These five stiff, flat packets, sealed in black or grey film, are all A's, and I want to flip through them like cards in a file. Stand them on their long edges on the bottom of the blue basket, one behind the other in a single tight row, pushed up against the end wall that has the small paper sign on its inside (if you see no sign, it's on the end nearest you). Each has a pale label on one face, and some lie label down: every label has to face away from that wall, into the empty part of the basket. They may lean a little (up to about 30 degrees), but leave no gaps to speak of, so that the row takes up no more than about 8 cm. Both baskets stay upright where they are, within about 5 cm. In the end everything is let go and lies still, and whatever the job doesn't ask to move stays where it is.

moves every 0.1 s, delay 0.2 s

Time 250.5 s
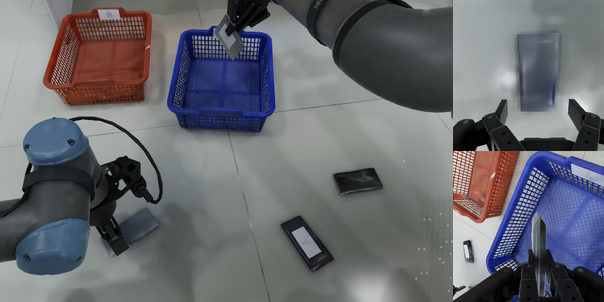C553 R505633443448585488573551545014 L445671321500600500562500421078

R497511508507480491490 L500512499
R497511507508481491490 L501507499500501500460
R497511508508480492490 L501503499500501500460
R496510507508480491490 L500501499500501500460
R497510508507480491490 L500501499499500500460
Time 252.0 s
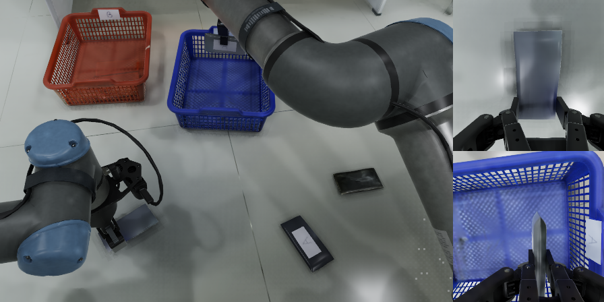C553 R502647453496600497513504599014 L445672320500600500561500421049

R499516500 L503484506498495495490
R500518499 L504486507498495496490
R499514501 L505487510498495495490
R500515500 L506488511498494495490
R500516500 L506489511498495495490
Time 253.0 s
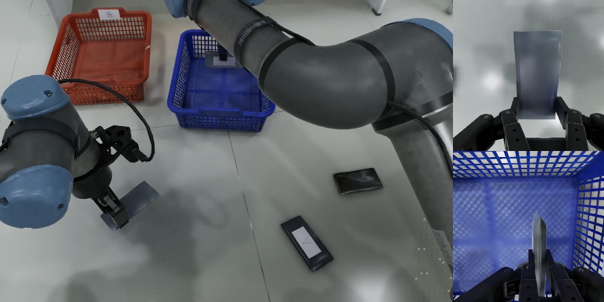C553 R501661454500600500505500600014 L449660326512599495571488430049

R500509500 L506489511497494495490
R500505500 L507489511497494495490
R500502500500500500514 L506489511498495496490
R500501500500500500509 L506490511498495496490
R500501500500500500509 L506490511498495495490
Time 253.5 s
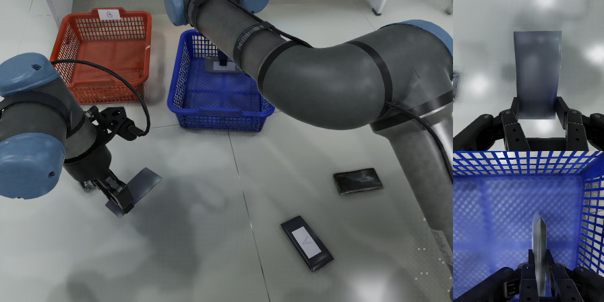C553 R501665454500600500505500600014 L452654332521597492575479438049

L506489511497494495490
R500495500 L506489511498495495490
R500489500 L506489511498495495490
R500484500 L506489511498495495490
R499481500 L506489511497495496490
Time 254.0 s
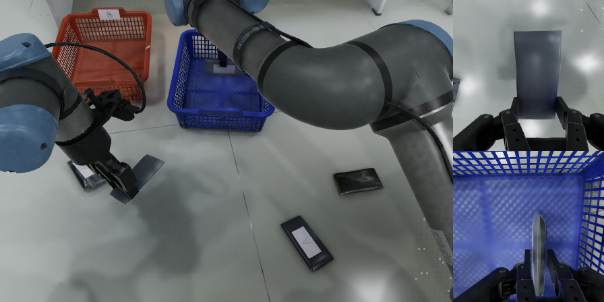C553 R502665454500600500505500600023 L454650336528595490578471445049

R500481500500501501522 L506489511497495496490
R500481499499503501522 L507489511498495495490
R501482497497508504520 L507489511498494495490
R502482496496512505508 L506489511498494495490
R503485494494516507500 L506489511497495495490
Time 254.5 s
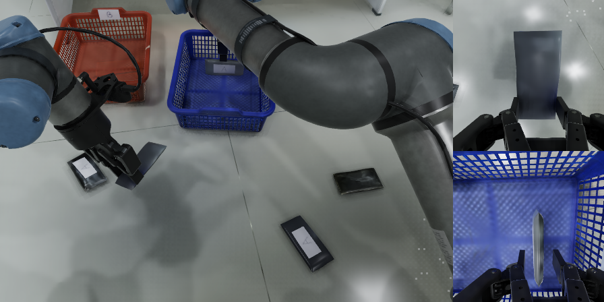C553 R502659454500600499506501600036 L456645341535593489580465452049

R503483494494517507500 L506489511498495495490
R503483493493518508500 L506489511498495495490
R503483493494518508500 L506489511498494496490
R503483493494518508500 L506489511497495496490
R503483493494518508500 L506489511497495496490
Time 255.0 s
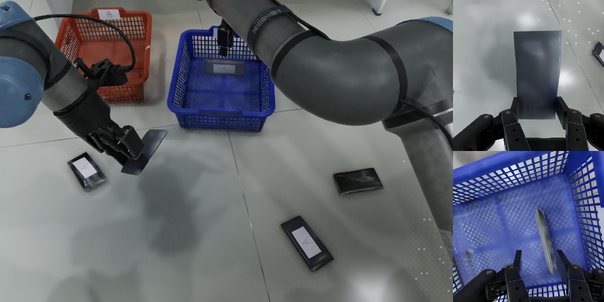C553 R503652451487599490531513594045 L459640346543590490581456461049

R503484493493517508500 L506489511498495495490
R503484493493517508500 L506489511498495495490
R503484493493518508500 L506489512498495495490
R503484493493518508500 L506489512498495495490
R503484493493518508500 L506489511498494495490
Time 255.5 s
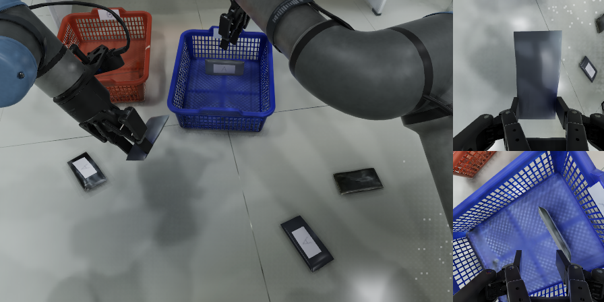C553 R504646448472595486553528580045 L462635350550586490580449469049

R504484494494518508500 L506489511498494495490
R504484494494518508500 L506489511497495495490
R503484493493518508500 L506489512497495495490
R503484493493517508500 L506489511497495496490
R503484493493518508500 L506489511498494496490
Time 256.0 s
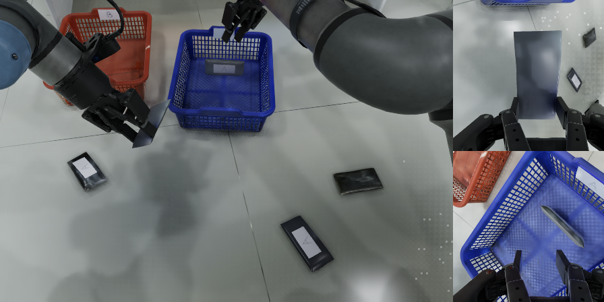C553 R506640445458590486568542561045 L464630355557582491579443477049

R504484494494518508500 L506489511498495496490
R503484493493518508500 L507489511498495495490
R504484493493518508500 L506489512498495495490
R503484493493518508500 L506489511498494495490
R504484494493518508500 L506489512498495495490
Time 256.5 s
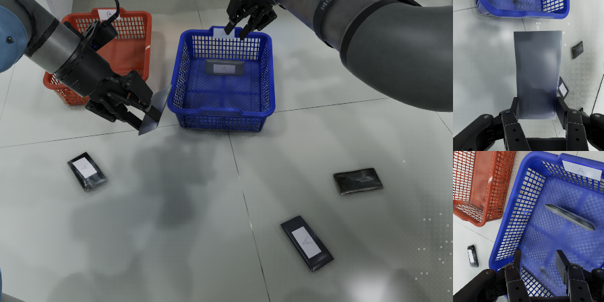C553 R507633442442581491575557532045 L467625360563577493576436486049

R503484494494517508500 L506488511497495495490
R504484493493517508500 L506488512497495495490
R503484493493518508500 L505489511497494495490
R503489495495512505500 L504493508499496497490
R501494498499505502500 L501497503
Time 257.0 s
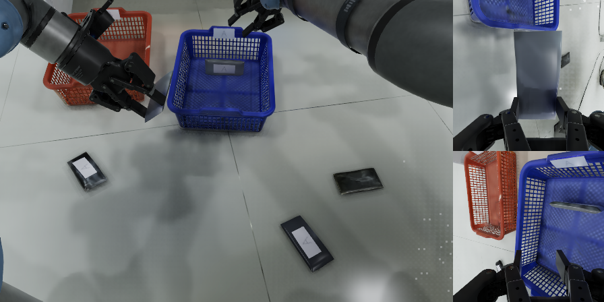C553 R509626439431573500573569504045 L470620365569572496572431495049

hold
hold
hold
hold
hold
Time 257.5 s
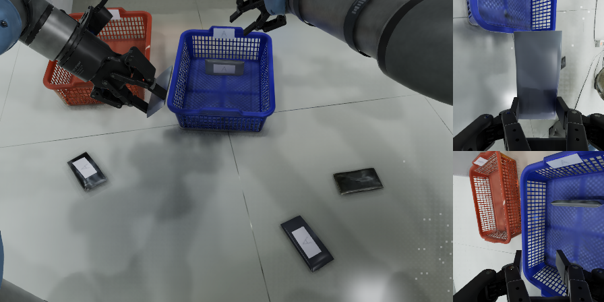C553 R510625438429571503571571497045 L470619366571571497571429497049

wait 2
L502499508
L506498529
L514499559
L524504584500500501490
L537511599
L549520602
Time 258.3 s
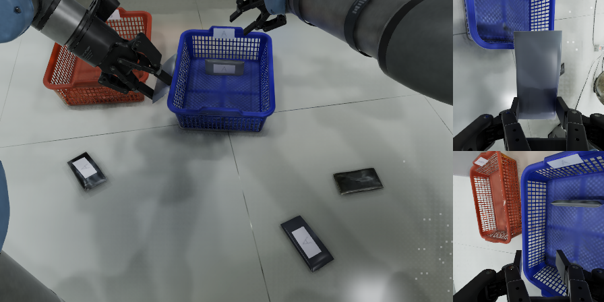C553 R509624438429571503571571497045 L473618380571571497571429497049

L558529597
L561534582
L554532562
L538523538500500499490
L518511517
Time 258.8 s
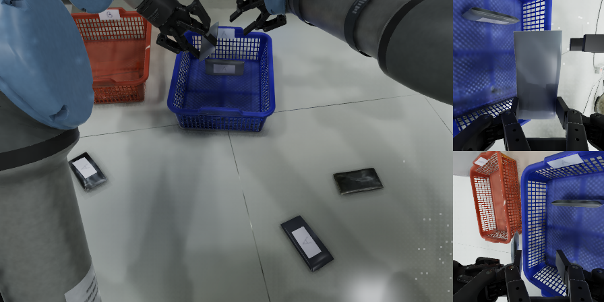C553 R509624438429571503571571497045 L495629422570571497571430497049

L505504504
hold
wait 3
R496504500
R493508500
R490511500
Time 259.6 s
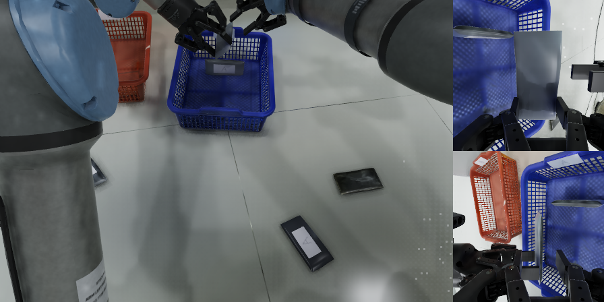C553 R509624438429571503571571497045 L502633428571571497571429497049

R490514500
R489514500
R489514500
R490513500
R491513500
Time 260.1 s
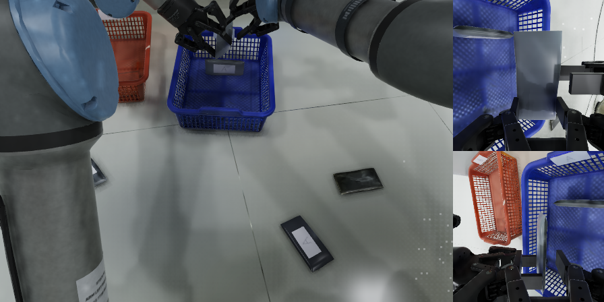C553 R505628438429571503571571498045 L502633428571571497571429497049

R495509500499500500460
R498506500499500500460
R500503500499500500460
R500502500500500500473
R499501500500500500488
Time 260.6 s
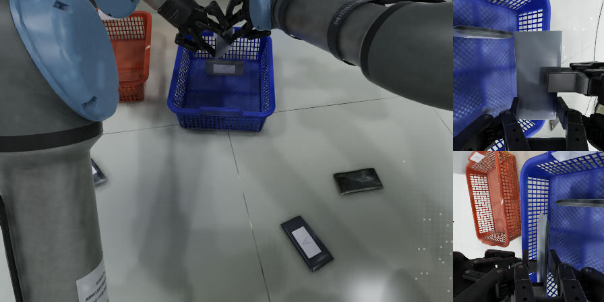C553 R502631438429571503571571497020 L502633428571571497571429497049

R498500500500500500490
R498500500500500500490 L500499500500500500529
R498500500500500500490 L500499500500500500529
L500499500500500500529
L500499500500500500520
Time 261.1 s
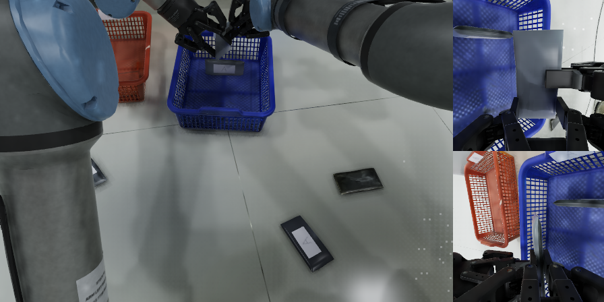C553 R502632438430571503571571497010 L502633429571571497571429497053

L497496500500500500508
L494493501
L493492501
R503497500 L491490501
R507494500 L490489501
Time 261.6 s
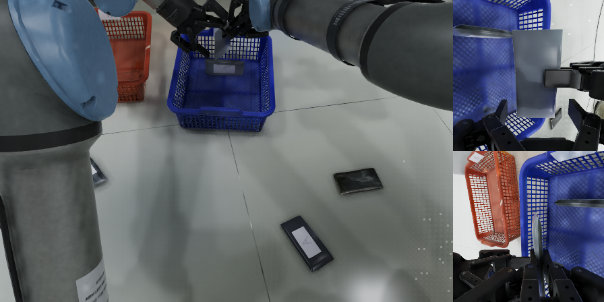C553 R502632438430571503571571497010 L502633428571571497571429498078

R509491499 L488487501
R510489500 L488487501
R509489499 L488487501
R509489500 L488487501
R506492500 L492491501
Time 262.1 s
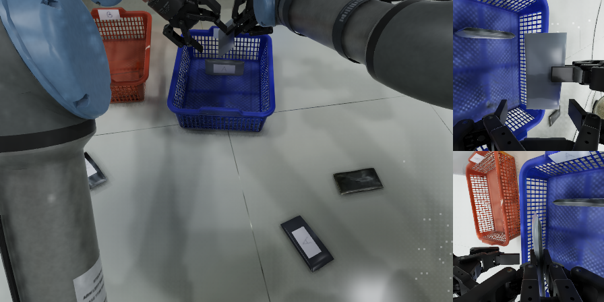C553 R505629438430571503571570497010 L497628429571571497570429498078

R503496500 L495495501
L498498501
L498498500
L499499500
hold
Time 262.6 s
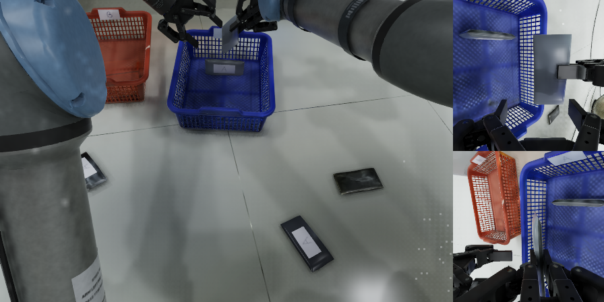C553 R507627438430571503571571497010 L495626429571570497570429497078

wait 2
L496501498499500501500
L486507492498498504500
L472515483497495508500
L457522472496491513500
L445528462494488516500
L436533452493485519500
L430537443493483520500
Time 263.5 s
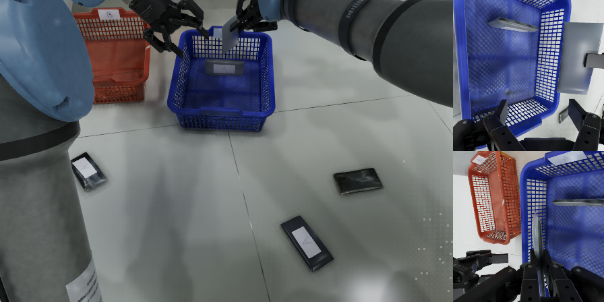C553 R507627438429571503571571497010 L484631422562578499578438506078

L427538434493482522500
L426538428493481522500
L429536424493480522500
L434534423494480521500
L442531424495481520500
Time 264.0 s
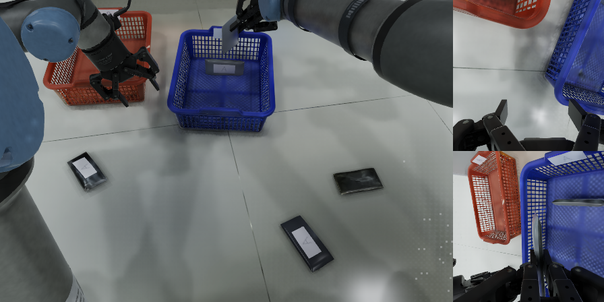C553 R507627438429571503571571497010 L452648393533594502588468534078

L450527430496483518500
L460522439497485515500
L471516453498489511500
L483510471499493507500
L493504487499497503500
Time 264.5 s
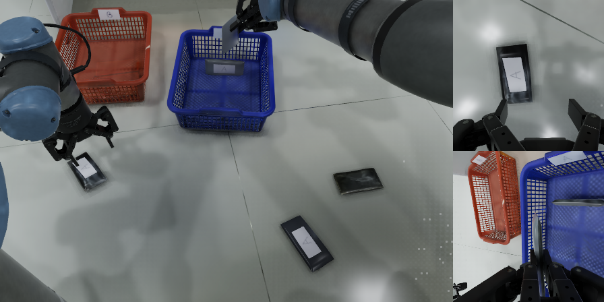C553 R507627438429571503571571497010 L429659364506600501581495558078

L498501497
hold
hold
hold
hold
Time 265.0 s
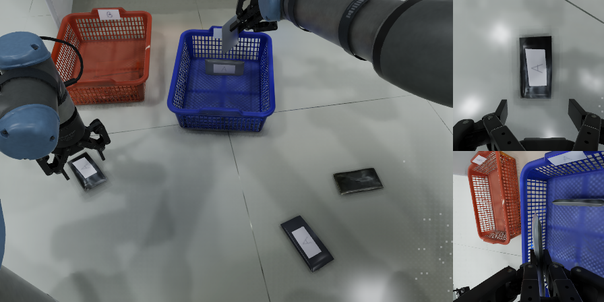C553 R507627438429571503571571497010 L425662356500600500578500563078

R499503502497506498491 L500505500
R499506504494512495491 L500510501
R498509505492518493491 L500514501
R497510504492519492491 L500515500500499500500
R497510504492519493491 L501515500
R497510504492519493491 L500515500
R498509504492519493491 L500514500
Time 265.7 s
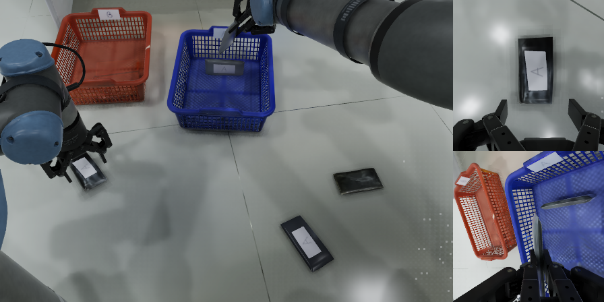C553 R507630439437577511573563475010 L425666357500600500578500563078

R498510504491519492491 L501514499
R498509504491518492491 L501514499
R497509505492518493491 L501515499
R497511505492519493491 L501513499
R498512505492519493491 L501511499
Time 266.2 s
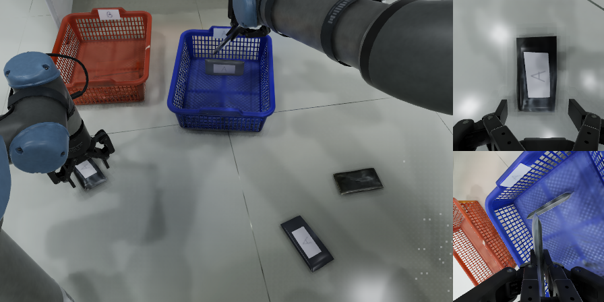C553 R506634441451586517568550446010 L425672357500600500577500563078

R498512504491519492491 L501506499500500500460
R498512504491519492491 L501504499500500500460
R497511504491519492491 L501501499500500500460
R497511505492519492491 L501501499500500500460
R497512504492519493491 L501501499500500500460
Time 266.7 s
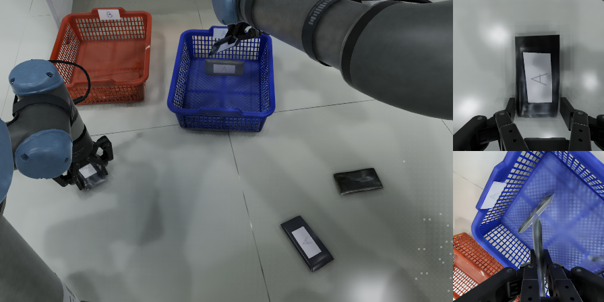C553 R505638443467593518553534422010 L425675357500600500577500563055

R498512504492519493491 L501501499500500500460
R498512504491519493491 L501498499499500500460
R498511504491518492491 L501494499
R497512504492519492491 L500489499
R497512504492519492491 L499485500
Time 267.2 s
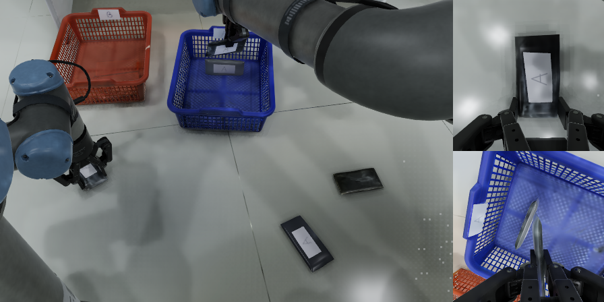C553 R504642445482598513530518406010 L425675357500600500577500564052

R497512504492519492491 L499484501
R498512504491518493491 L500483501
R498515502493515494491 L501484502501501498490
R498517502495511495491 L502483502502503496490
R499518501498506497491 L505485505502504495490
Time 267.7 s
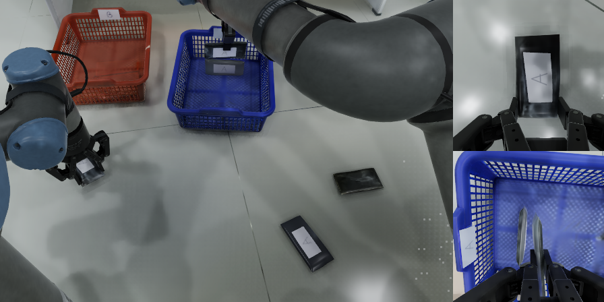C553 R503647446497600503502503400010 L425669357500600499577500563051

R499517501 L506485506502505495490
R500518500 L508487508502505495490
R500519500 L509487508502505495490
R500520500 L510488510502504495490
R500518500 L509488509502504495490
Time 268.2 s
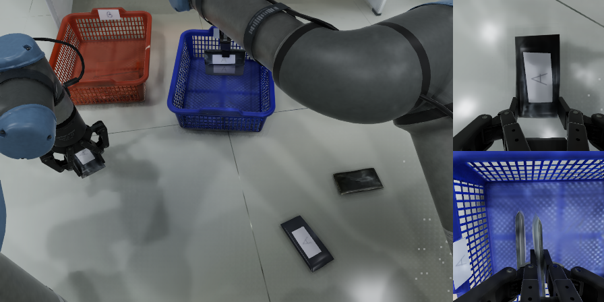C553 R503653447500600501495501400010 L427663358507600501581494559051

R500518499 L509489509502504495490
R500518499 L508489508502504495490
R500519499 L509489509502504495490
R500519500 L509488509502505495490
R500517500 L509488509502505495490
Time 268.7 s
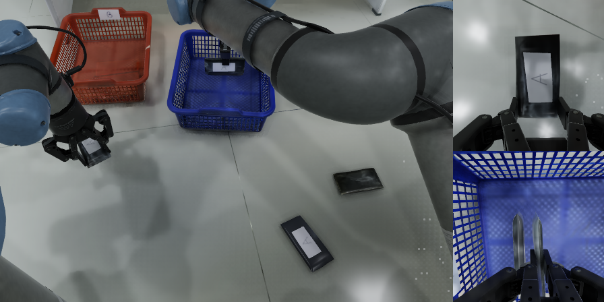C553 R503660447500600501495501400010 L431658363515599504584485553051

R500515500 L509488509502505495490
R500510499 L509488509502504495490
R500506499 L509488509502504496490
R500503499499500500514 L510489508502504495490
R500502500499500500509 L510489508502504495490
